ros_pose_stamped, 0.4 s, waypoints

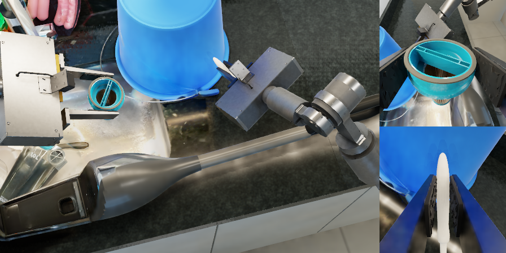R 595 -178 264, 75 27 -60, 50 -84 24, 12. L 474 77 499, -1 -84 -55, -99 7 -9, 59. Camera 78 32 1266, 37 -9 -92, -24 -97 0
right_pose: {position: {x: 0.5955, y: -0.1779, z: 0.2636}, orientation: {x: -0.849, y: -0.286, z: -0.445, w: 0.011}}
right_gripper: {position: 0.0118}
left_pose: {position: {x: 0.4735, y: 0.0768, z: 0.4994}, orientation: {x: 0.582, y: -0.659, z: 0.353, w: 0.320}}
left_gripper: {position: 0.0595}

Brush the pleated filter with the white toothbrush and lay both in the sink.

right_pose: {position: {x: 0.5596, y: -0.1324, z: 0.2555}, orientation: {x: -0.819, y: -0.339, z: -0.462, w: 0.045}}
right_gripper: {position: 0.0000}
left_pose: {position: {x: 0.4736, y: 0.0768, z: 0.4995}, orientation: {x: 0.582, y: -0.659, z: 0.353, w: 0.320}}
left_gripper: {position: 0.0181}
